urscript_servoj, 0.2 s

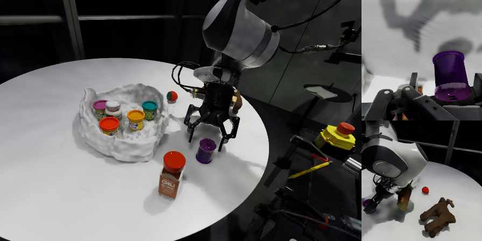R joints -17 29 19 -134 43 137 -150, 411 137 37, -25 59 -77, -92 -38 1, 74. Camera 278 477 366, 45 -68 -58, -77 -63 14
servoj([-0.2943, 0.5035, 0.3313, -2.3401, 0.7527, 2.3975, -2.6234])
rq_move(29)

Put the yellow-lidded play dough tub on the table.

servoj([-0.3058, 0.4242, 0.3385, -2.3845, 0.7536, 2.3623, -2.6089])
